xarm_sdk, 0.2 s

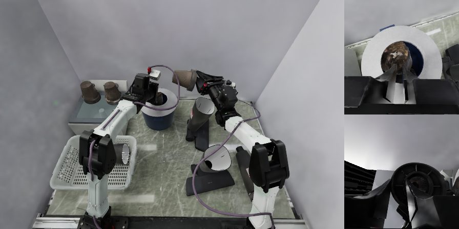R 580 -63 373, 88 42 22, 12 24 -96, 31. L 577 147 225, 83 -26 -50, -29 -96 2, 13. Camera -60 33 867, 63 2 -78, 6 -100 2
right.set_servo_cartesian([579.8, -63.0, 373.4, -77.4, 9.1, -62.6])
right.set_gripper_position(304)
left.set_servo_cartesian([576.5, 147.0, 224.5, 177.9, -60.1, -14.9])
left.set_gripper_position(127)

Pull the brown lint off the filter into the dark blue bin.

right.set_servo_cartesian([579.8, -63.0, 373.1, -77.4, 9.1, -62.6])
right.set_gripper_position(0)
left.set_servo_cartesian([584.8, 146.3, 205.0, 180.6, -56.5, -16.8])
left.set_gripper_position(121)
